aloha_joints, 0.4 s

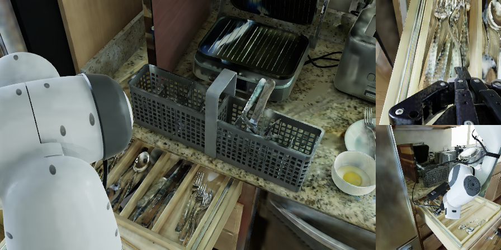R joints 31 32 10 -125 -97 141 -52, 491 311 -63, 64 -19 -74, -10 -98 16, 3. Camera -69 -119 871, 65 18 -74, 26 -97 0
[0.533, 0.554, 0.169, -2.175, -1.694, 2.463, -0.904, 0.04]

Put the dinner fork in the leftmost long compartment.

[0.579, 0.643, 0.149, -2.104, -1.800, 2.387, -0.773, 0.02]
